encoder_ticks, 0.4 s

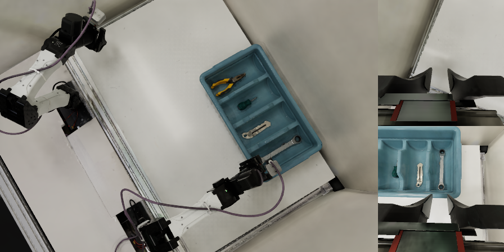R joints -2 105 82 -13 -1 -1, 515 -325 162, 81 -1 -59, -1 -100 1, 42. L joints 32 60 45 -31 7 6, 249 447 144, 64 27 -72, 39 -92 1, 47. Camera 294 -176 1340, 6 10 -99, 85 -52 0
2024,3247,2982,1900,2038,2031,42,2417,2735,2556,1700,2126,2117,47

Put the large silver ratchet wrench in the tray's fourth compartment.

done
